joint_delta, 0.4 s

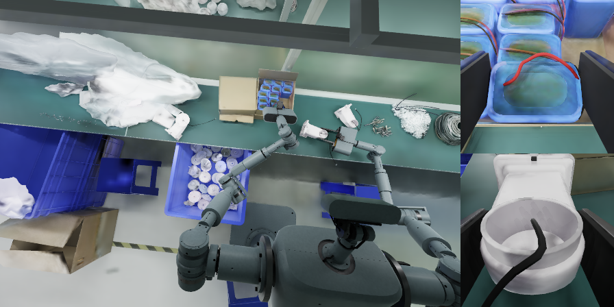R joints -25 66 75 -57 109 73 -104, 581 -204 476, 26 93 -24, 96 -27 -1, 57. L joints -161 -104 138 -84 24 82 -49, 683 94 578, 70 1 -71, 1 -100 0, 57. Camera 220 294 1560, 17 2 -99, 11 -99 0

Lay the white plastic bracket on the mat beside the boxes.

R478476494373514530577459 L507485519403548569472483
